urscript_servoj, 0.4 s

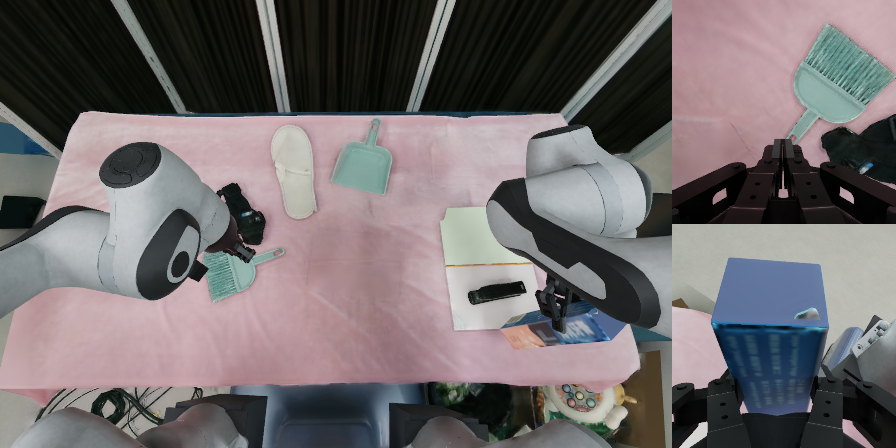R joints 40 -10 -51 -142 -32 90 99, 258 -416 211, -67 -32 -67, -58 78 22, 43. L joints -26 -26 20 -162 1 138 158, 354 182 183, 1 -14 -99, 52 84 -11, 1. Camera 147 -9 856, 38 1 -93, 5 -100 1
servoj([0.7051, -0.1767, -0.8976, -2.4731, -0.5506, 1.5695, 1.7285]) # right
rq_move(125) # right
servoj([-0.4562, -0.4605, 0.3550, -2.8219, 0.0252, 2.4141, 2.7559]) # left
rq_move(251) # left

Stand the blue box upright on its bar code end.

servoj([0.6245, -0.0457, -0.9035, -2.5322, -0.5765, 1.6524, 1.9720]) # right
rq_move(164) # right
rq_move(254) # left
